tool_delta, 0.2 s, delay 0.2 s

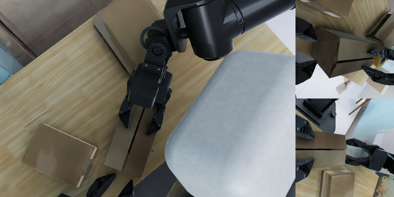R -23 914 82, -21 76 -62, -95 0 32, 42. L -63 985 -40, 48 59 65, 87 -38 -30, 44. Camera 1048, 0 99 16, 100 0 0

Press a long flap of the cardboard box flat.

R496499509500500500499 L500500499500500499498
